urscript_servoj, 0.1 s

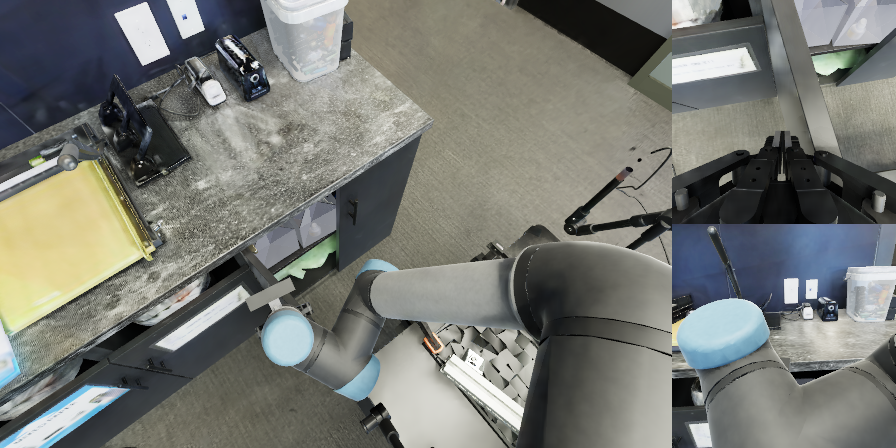R joints -150 -51 110 -166 -102 34, 508 385 328, 34 -4 -94, -11 -99 0, 1. Camera 298 384 1147, 37 -25 -89, -56 -83 0
servoj([-2.6226, -0.8880, 1.9245, -2.8971, -1.7767, 0.6000])
rq_move(251)

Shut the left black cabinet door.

servoj([-2.6485, -0.8968, 1.9515, -2.9306, -1.7731, 0.5598])
rq_move(255)
